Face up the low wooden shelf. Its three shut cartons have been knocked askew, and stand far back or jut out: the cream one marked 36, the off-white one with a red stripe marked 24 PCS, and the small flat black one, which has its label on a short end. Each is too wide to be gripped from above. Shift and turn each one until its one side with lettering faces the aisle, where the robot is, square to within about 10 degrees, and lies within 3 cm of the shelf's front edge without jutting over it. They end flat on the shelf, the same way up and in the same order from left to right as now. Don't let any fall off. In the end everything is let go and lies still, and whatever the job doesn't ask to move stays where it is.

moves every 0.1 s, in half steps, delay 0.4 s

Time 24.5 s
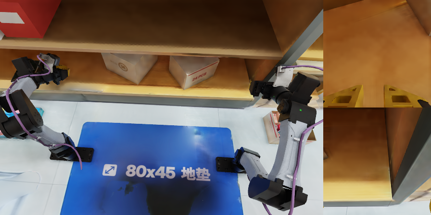C562 R609652361505553584600499495093 L387683406557538573579500438010

L560484527510524489490
L563476532514526490490
L558476529514524490500
L557482524510524489500
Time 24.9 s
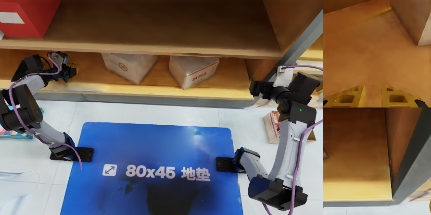C562 R609652361505553584600499495093 L398686410566535566572496430010

L548484519508520490500
L546482520510520491500
L542482514507520492500
L535484510507518492500
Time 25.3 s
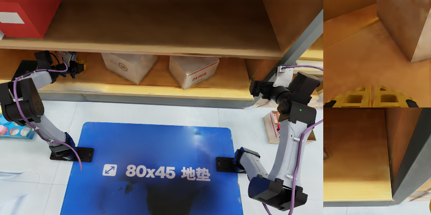C562 R609652361505553584600499495093 L406686416573530561565497424000

L529486508506514494500
L527488503505514493500
L523490502505512493500
L521490501504512495500
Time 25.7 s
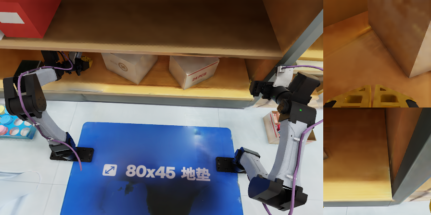C562 R609652361505553584600499495093 L412685420578527556559497419000

L521490501504512495500
L521490501504512495500
L515492499504510495500
L510492495502508494500
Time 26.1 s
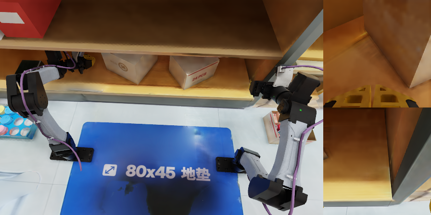C562 R609652361505553584600499495093 L415685422580525554556497417000

L506492494501508496500
L506492494501508496500
L506494494501508496500
L505496491501508496500
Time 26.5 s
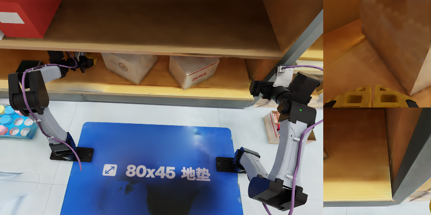C562 R609652361505553584600499495093 L417684423582524553555498416000

L505498491501506498500
L502498494
hold
hold
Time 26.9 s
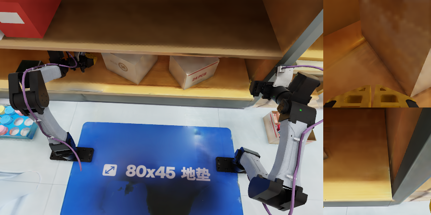C562 R609652361505553584600499495093 L418684423583523551553498415000

hold
hold
hold
L516500510501504498500
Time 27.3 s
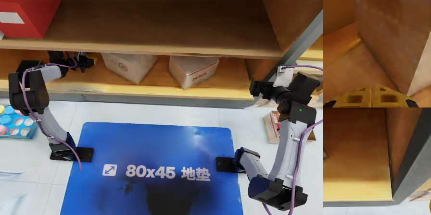C562 R609652361505553584600499495093 L418683422584522550552497414000

L531500519501510496500
L546500526502514494500
L552500527502516494500
L551500507502510494500
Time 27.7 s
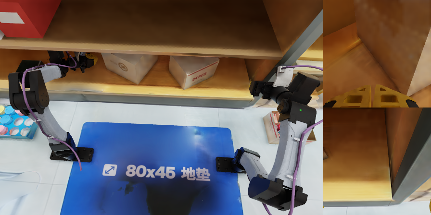C562 R609652361505553584600499495093 L419683423584522549551498414000

L548500489501506496500
L539500473
L532506462
L526500456
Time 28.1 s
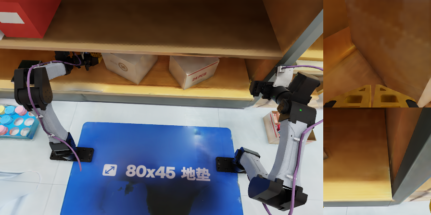C562 R609652361505553584600499495093 L427684426588520543544498410000

L530484451
L542478445
L548476442
L545476450
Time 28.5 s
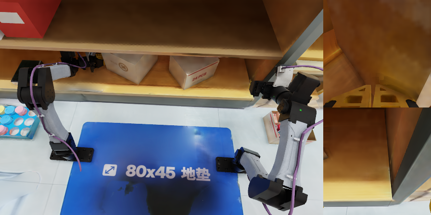C562 R609652361505553584600499495093 L430687423589520541543496410000

L541476455505496498500
L535476461505496498500
L531478464505496498500
L522478474504496499500
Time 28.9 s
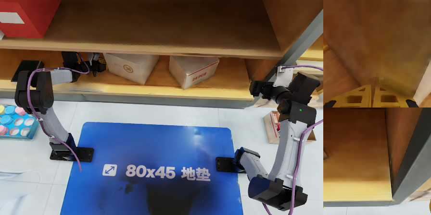C562 R609652361505553584600499495093 L436687415589520540542496409000

L515478482504496499500
L486476493504496499500
L460472499
L462472525505500498500
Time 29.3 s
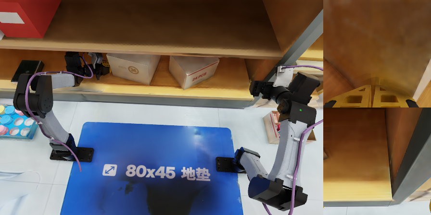C562 R609652361505553584600499495093 L440686411589520541543496410000

L471472547506502496500
L485476573508504494500
L495502581502506494500
L492514559495504496500
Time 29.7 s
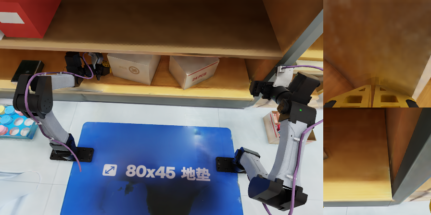C562 R609652361505553584600499495093 L438686411589520541543495410000

L494508561498502495500
L496500566498502495500
L498502567498502495500
L503510565494502494500
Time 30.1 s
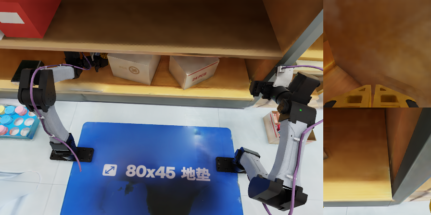C562 R609652361505553584600499495093 L438683424591516538539499408000

L506512555489502494500
L508510551489502494500
L505512542489500494500
L508512532489500496500
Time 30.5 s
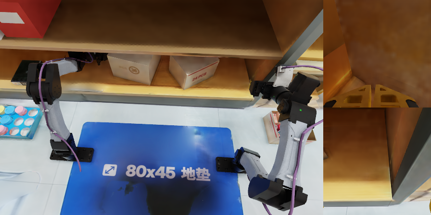C562 R609652361505553584600499495093 L439682436592512536536502407000

L508514526489500496500
L511512523491500497500
L513514517490500499500
L514514515490500499500
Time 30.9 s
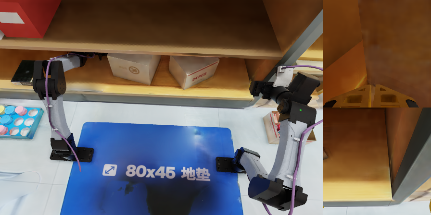C562 R609652361505553584600499495093 L440682442593511535535502406000

L514516515490500499500
L511516517490500499500
L508518513488498498500
L506518508488498498500
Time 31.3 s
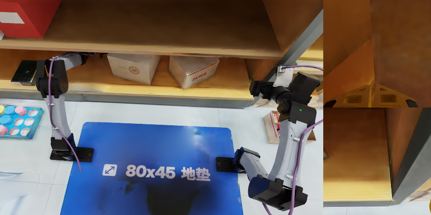C562 R609652361505553584600499495093 L441681446593510535535502406000

L505516504488498498500
L505516504490498499500
L505514504490498499500
L505516504490498499500
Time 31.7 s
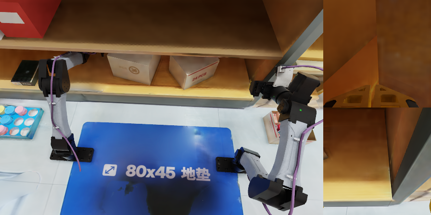C562 R609652361505553584600499495093 L442681448593510534534502406000

L503514503492498499500
L501510503
L499504504
hold
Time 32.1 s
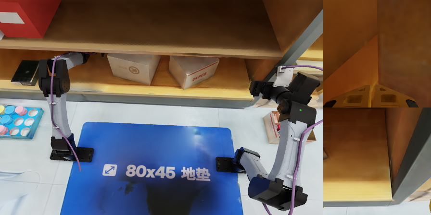C562 R609652361505553584600499495093 L442683448594510534534499406000

L499500504
hold
hold
hold
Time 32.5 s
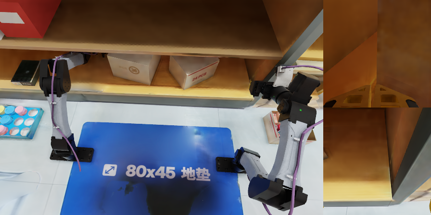C562 R609652361505553584600499495093 L443683447594510533534497406000

hold
hold
hold
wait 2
L509500522500504500500
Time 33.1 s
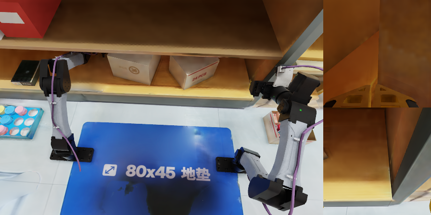C562 R609652361505553584600499495093 L442683448593511534535497406000

L517500542501506498500
L531502557501508498500
L540512556496510499500
L552516546492510497500
L557514537491510497500
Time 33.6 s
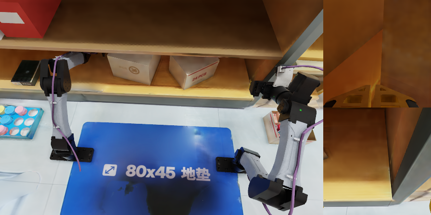C562 R609652361505553584600499495093 L443682452593510534535499406000

L559516525488508498500
L557514520490504499500
L552518501489502501500
L549522487489498501500
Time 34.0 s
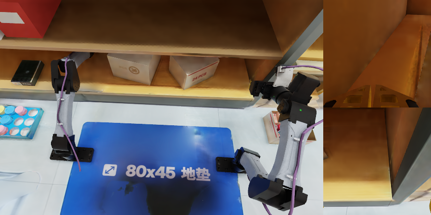C562 R609652361505553584600499495093 L451682462595508531531502405000

L528518469491498501500
L510512459494496500500
L492466451505496498500
L489456439505500498500
